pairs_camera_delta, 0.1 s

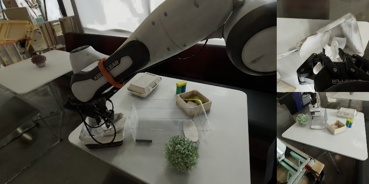R -156 144 683, 10 82 56, -88 -18 44, 50. Camera 573, -7 -83 -56

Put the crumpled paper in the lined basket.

position x=-5 y=+12 z=+8 rotation rx=+0.0 ry=-0.5 rz=+1.5 grip=-39
